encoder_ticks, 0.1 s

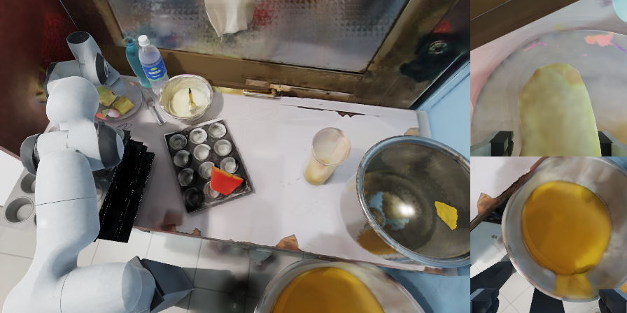R joints 0 -38 1 -159 0 121 45, 330 -216 316, 0 -2 -100, 1 -100 2, 78. L joints 62 72 11 -49 -7 125 92, 303 965 54, -4 11 -99, 36 -92 -11, 60. Camera 274 45 966, 26 33 -91, 79 -62 0
2047,1614,2060,241,2045,3421,2562,78,2750,2862,2169,1493,1972,3467,3094,60

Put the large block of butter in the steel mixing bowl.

2047,1614,2060,241,2045,3421,2562,78,2749,2862,2170,1495,1974,3465,3094,56
